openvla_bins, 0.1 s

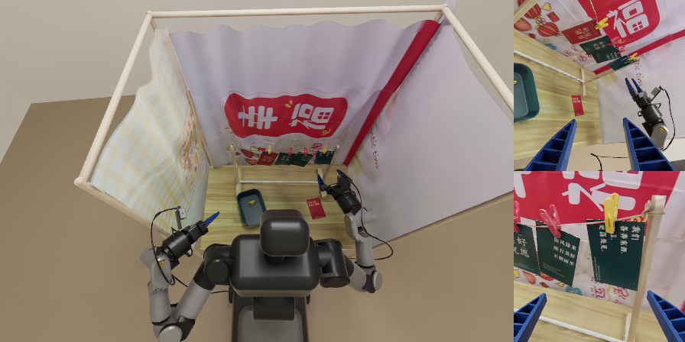R 381 18 1192, -25 -70 67, 96 -25 10, 102. L -177 191 956, 65 -47 60, 49 -34 -80, 47. Camera 1456, -2 -47 -88

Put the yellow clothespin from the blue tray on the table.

128 128 128 128 128 128 255 133 129 129 126 145 125 114
